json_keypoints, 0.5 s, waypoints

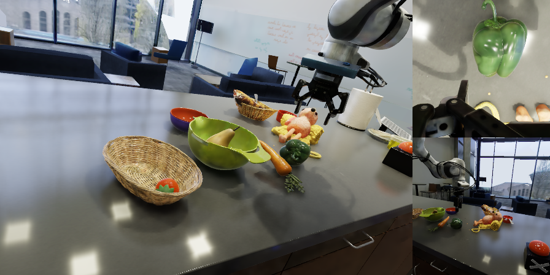R 477 -53 149, -1 0 -100, 91 42 -1, 87. Camera -6 574 314, 79 -47 -39, -41 -88 23
{"arm": {"points": [478.0, -52.9, 268.8, 428.6, -75.7, 149.1, 526.1, -30.4, 148.5]}}

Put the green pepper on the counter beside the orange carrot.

{"done": true}
